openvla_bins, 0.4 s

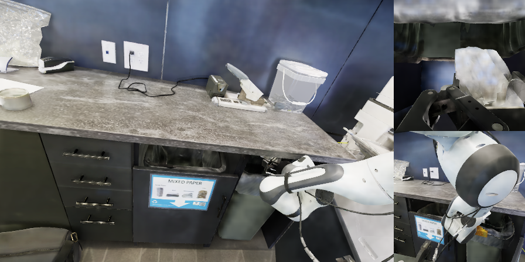R 364 149 897, -8 -12 99, -99 -13 -9, 67. Camera 391, 18 -83 -53

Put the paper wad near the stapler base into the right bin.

128 123 133 132 129 129 81
